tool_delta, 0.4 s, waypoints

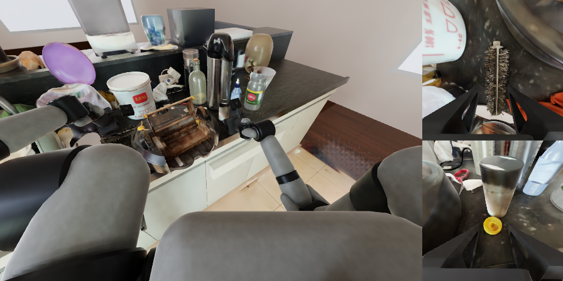R 84 435 550, -39 48 78, 89 -1 45, 56. L -399 409 467, 0 90 44, 49 38 -78, 53. Base. Camera 458, 0 72 70, 100 0 0

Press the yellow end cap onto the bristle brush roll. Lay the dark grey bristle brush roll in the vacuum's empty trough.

R499500515499500500501 L501502526500501499500 B500500500
